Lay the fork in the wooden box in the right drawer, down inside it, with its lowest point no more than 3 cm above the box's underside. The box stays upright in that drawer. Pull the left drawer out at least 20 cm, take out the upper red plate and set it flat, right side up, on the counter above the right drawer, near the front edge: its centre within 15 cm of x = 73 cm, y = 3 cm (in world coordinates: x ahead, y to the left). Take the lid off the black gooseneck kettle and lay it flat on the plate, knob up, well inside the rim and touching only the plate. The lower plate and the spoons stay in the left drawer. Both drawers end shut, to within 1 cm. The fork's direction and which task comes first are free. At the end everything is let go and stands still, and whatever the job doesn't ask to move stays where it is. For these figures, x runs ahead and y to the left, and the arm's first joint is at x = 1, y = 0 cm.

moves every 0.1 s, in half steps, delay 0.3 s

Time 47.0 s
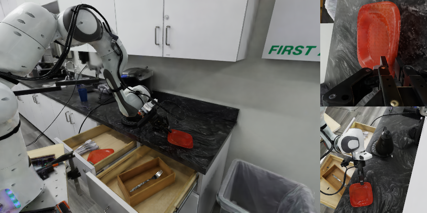C521 R517624450573568489433574507017e427489400

R524506513502498490500
R524500513502498490500
R523500511502498490500
R520502510502498490500
R517504508502500490500
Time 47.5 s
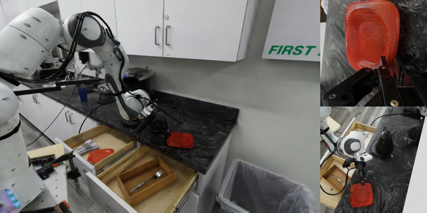C521 R517627451573567489433574508017e427493402

R511504506501500493500
R506502504
R504498503
R502496499
R501496497
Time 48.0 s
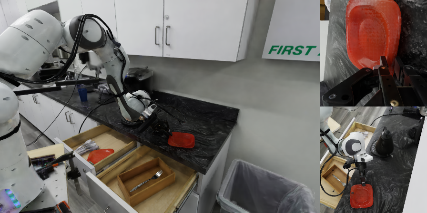C521 R520627452576565491436576508017e427494403

R498496496
R498498496
R498498496
R498498496
R498498496
R496498497
R496498497
R496498497
R496498497
R496498497
R496498497
R496498497
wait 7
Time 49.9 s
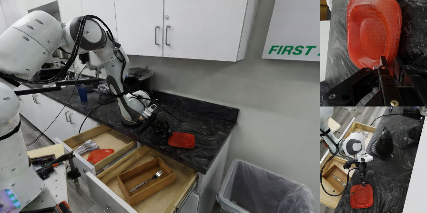C521 R520627452576564490437577508017e427494403

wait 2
R482498504498500501507
R463496506499500503507
R449462509498500501521
R441428506498502501516
R434390515502506508535
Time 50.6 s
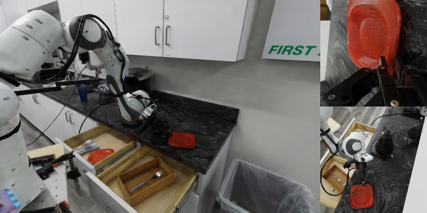C521 R518627453576564491436576508024e426492402

R429366522503510516526
R422352541505516533518
R415350555506518546509
R411356568508520554500
R413362574509520557500
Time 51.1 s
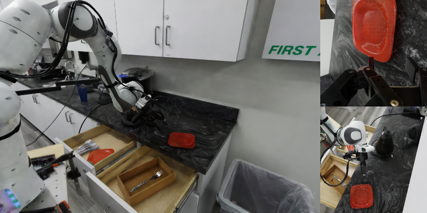C521 R507610459572569490432573513061e420482397

R415370582510520559500
R418376594512518558500
R416388608514518558500
R412398619517516554500
R407414632517514551500
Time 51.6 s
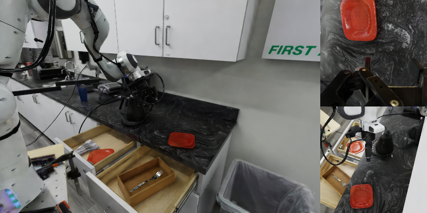C521 R489581473544589486416546529062e414470387

R404426640518514549500
R402448650520512548500
R403464656521512545500
R431520627517510536500
R459568596512508525500
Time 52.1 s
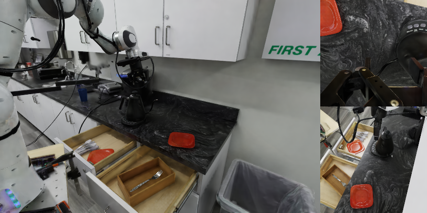C521 R468561492516598492411518542062e413470388

R486574564508506518500
R501556548508506512500
R507528543509506509500
R506508541510506507500
R505502540510504507500
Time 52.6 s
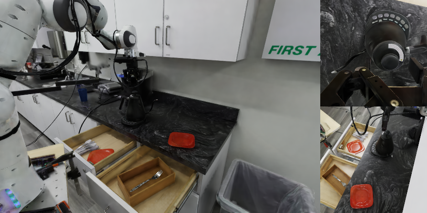C521 R458566503503600495410505544062e416476395

R504504536510504507500
R505510529507504506500
R506512522506502504500
R504510514
R503504507
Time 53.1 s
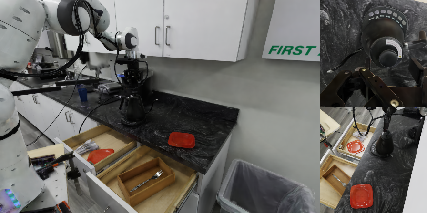C521 R458566507500600498411501546062e417479397

R502498499
R501496497
R500496496
R499496494
R499496494
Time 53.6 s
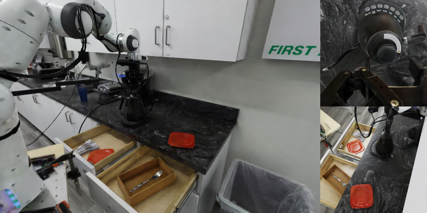C521 R459568509499600500412499547062e418480398

R499496494
R499496494
R499496494
R499498494
R497498495
R497500495
R497502495
R497502495
R497502495
hold
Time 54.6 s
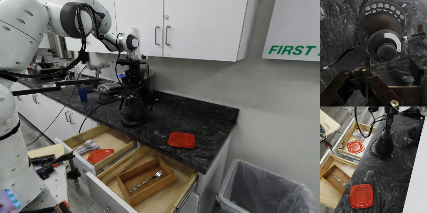C521 R459567509500600500411499546062e418480398

hold
hold
hold
hold
hold
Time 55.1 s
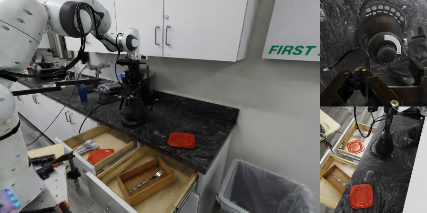C521 R459567508500600500411500546062e418480397

R501522502
R500542500
R497562499
R497572499
R499556503
R503536505
R503516507
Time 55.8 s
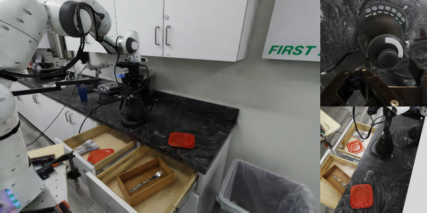C521 R458573507500600500411500546062e418480397

R504506509
R504506509
R504506509
R504506509500500500460
R504504509499500498460
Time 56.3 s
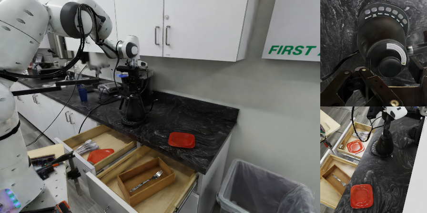C521 R458577507499600500411499546062e418481398

R504502509499500498460
R503500507499500498460
R502500504499502498461
R501500502499502498465
R501500502500502500466
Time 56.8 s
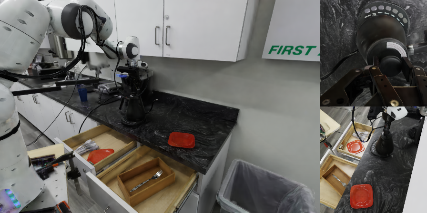C521 R459578508499600500411499546035e419481398

R500500500498502501466
hold
hold
hold
hold
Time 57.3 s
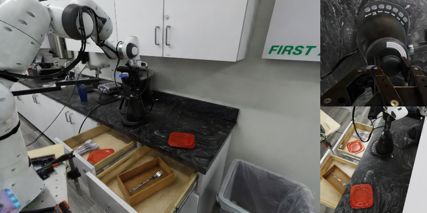C521 R458578508500600500411500546035e419482399

R501488497
R501476497
R501458497
R501438497
R500418496
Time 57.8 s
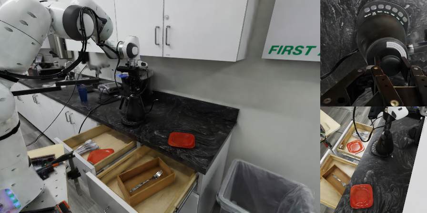C521 R459578508499600500412500547035e419482399

R500402496
R499412494
R496436486
R492466482
R489484481
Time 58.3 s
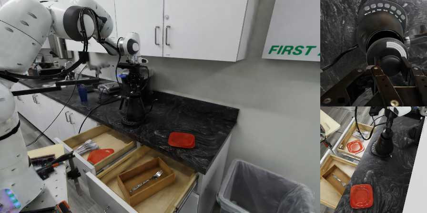C521 R460569510500600500412500547035e419482399

R489490481
R489490481
R490490483
R491490486
R492492488
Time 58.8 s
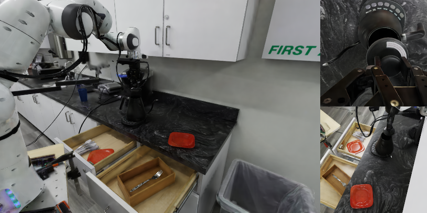C521 R460566509500600500412500547035e418481398

R493496490
R495500494
R496502497
hold
R502502504
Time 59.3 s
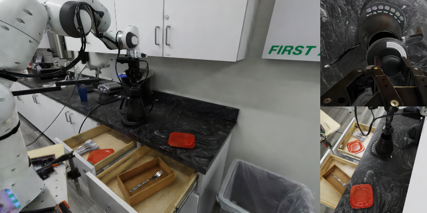C521 R459564508500600499412501547035e418480397

R503500505
R503500505
R503500505
R503500505
R503500505
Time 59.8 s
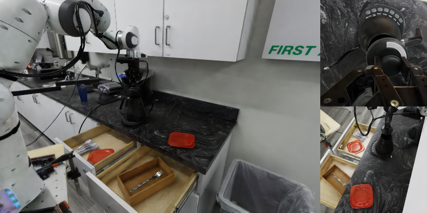C521 R458564507499600499412500547035e417479397

R503500505
R503500505
R503500505
R503500505
R502500504
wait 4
R522502481
R547504458
R581508422
R604510392
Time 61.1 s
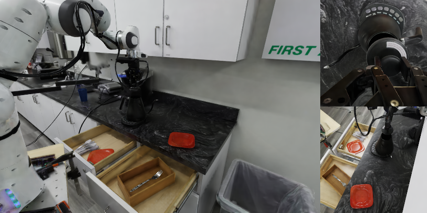C521 R459564507499600499411500547035e418479396

R617516372
R616522366
R612530370
R605538376
R604548383
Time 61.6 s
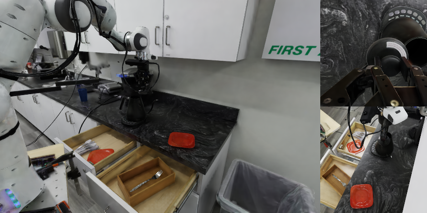C521 R481567491499600500412500547035e423476390

R604554387
R605562394
R605570400
R607578408
R610586413
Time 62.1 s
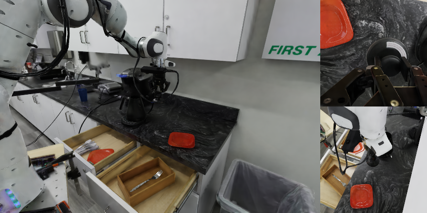C521 R504575468500600499412500547035e429475382

R610592420
R611594426
R593606448
R573620468
R545630492
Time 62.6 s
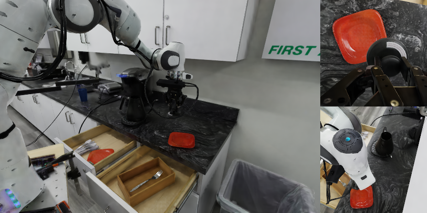C521 R526589448500600499412500547035e438481378

R524636509
R514616516
R511596515
R512568512
R513552509
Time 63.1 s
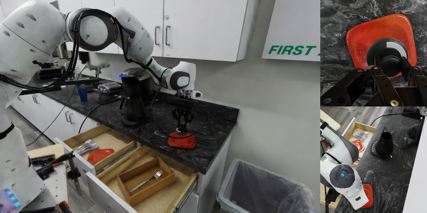C521 R533612442498600500412498548035e447492379

R513532509498496496490
R511520508497496495490
R510512507497496495490
R507508506496496497490
R506508504
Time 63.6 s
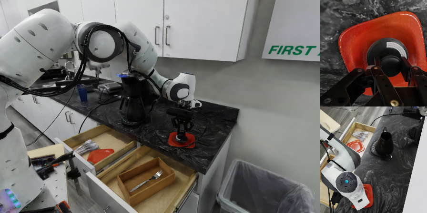C521 R534621443498600501412498548035e450498380

R506508504
R504508505497498499526
R502508504497500499526
R500504504498500501526
R499502503498502501517
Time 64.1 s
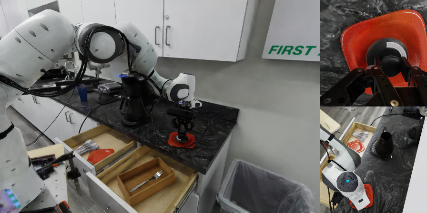C521 R535621443500600500411499546035e451499380

R498500501498502501508
R496500497
R494498496
R494498496
R495498498
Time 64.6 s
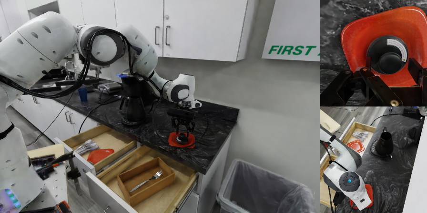C521 R535622444500600500411500545059e451500381

R496498497
hold
hold
hold
hold
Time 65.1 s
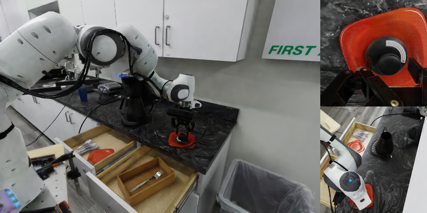C521 R535622444500600499411500546059e451499380

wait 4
R499464498
R499432498
R480418461503502501460
R461418426506504504460
R431452376510506507460
R407486345512506507460
R394508331514506507463
R389520329516504506473
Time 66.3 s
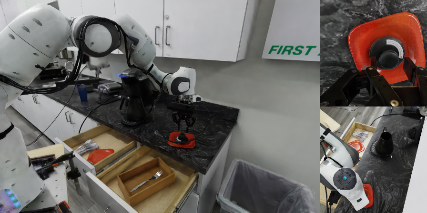C521 R534611437499600499412500548037e448491375

R386518332517504503482
R388514336519504502491
R391510337518506500500
R395508337517506499500
R399508337515506499500
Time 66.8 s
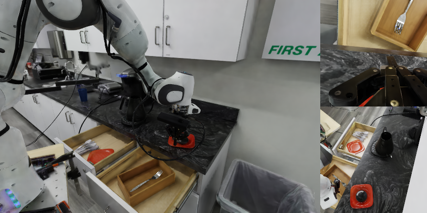C521 R518615405493600505415491552000e442476360

R404508337514506498500
R407508340514506496500
R410510341514506496500
R412510340514506496500
R416512340513506494500
